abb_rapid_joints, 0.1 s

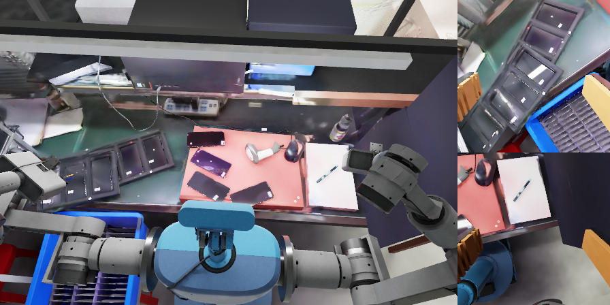R joints 79 59 -80 -57 -132 -116, 241 -375 496, 38 -23 -89, -22 -96 16, 68. L joints -92 10 -112 -125 131 -7, 218 485 418, 57 -3 -82, -52 -78 -34, 68. Camera -95 -32 1151, 48 3 -88, 6 -100 0
T_ROB_R: MoveAbsJ [79.4,58.7,-80.1,-56.8,-132.1,-116.5], vmax, fine, tool0;
T_ROB_R: g_MoveTo 68.0;
T_ROB_L: MoveAbsJ [-92.4,9.7,-112.3,-125.1,130.9,-7.5], vmax, fine, tool0;
T_ROB_L: g_MoveTo 68.0;

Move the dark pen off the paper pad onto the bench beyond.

T_ROB_R: MoveAbsJ [78.7,58.6,-80.3,-57.1,-131.6,-116.3], vmax, fine, tool0;
